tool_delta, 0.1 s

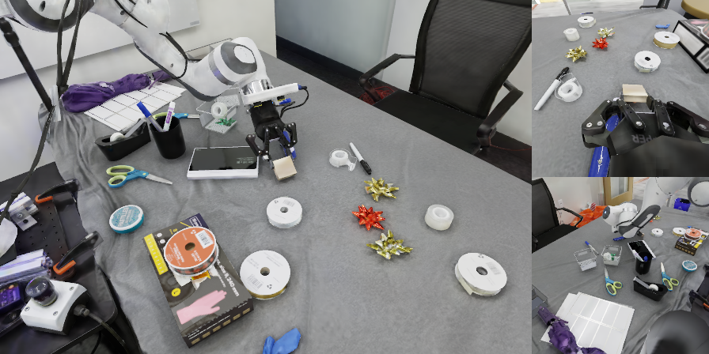R 7 574 691, 29 65 -71, -93 2 -37, 51. Camera 611, -4 67 74, 100 6 0

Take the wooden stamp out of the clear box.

R499496500499501498519
